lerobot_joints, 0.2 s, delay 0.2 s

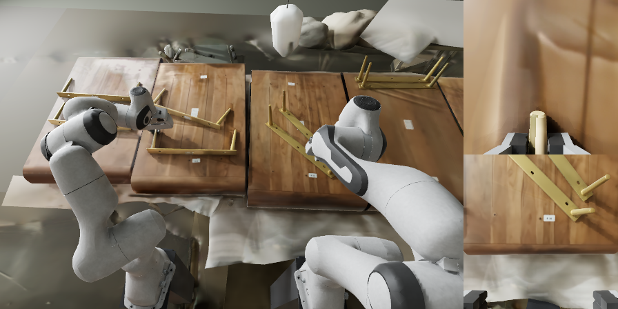R joints 1 -37 -1 -158 1 120 45, 336 -318 305, 0 2 -100, 0 -100 -2, 78. L joints 37 51 -28 -100 34 142 29, 638 436 12, 1 -3 -100, 11 -99 3, 14. Camera -182 4 1112, 54 3 -84, 5 -100 0
{"right_j1.pos": 1.0, "right_j2.pos": -37.2, "right_j3.pos": -0.8, "right_j4.pos": -157.5, "right_j5.pos": 0.7, "right_j6.pos": 120.3, "right_j7.pos": 45.1, "right_grip.pos": 100, "left_j1.pos": 37.0, "left_j2.pos": 50.8, "left_j3.pos": -28.4, "left_j4.pos": -100.2, "left_j5.pos": 34.0, "left_j6.pos": 142.1, "left_j7.pos": 29.1, "left_grip.pos": 18}

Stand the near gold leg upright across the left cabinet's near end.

{"right_j1.pos": 1.0, "right_j2.pos": -37.2, "right_j3.pos": -0.8, "right_j4.pos": -157.5, "right_j5.pos": 0.7, "right_j6.pos": 120.3, "right_j7.pos": 45.1, "right_grip.pos": 100, "left_j1.pos": 40.8, "left_j2.pos": 45.3, "left_j3.pos": -31.6, "left_j4.pos": -104.8, "left_j5.pos": 31.0, "left_j6.pos": 141.6, "left_j7.pos": 31.9, "left_grip.pos": 0}
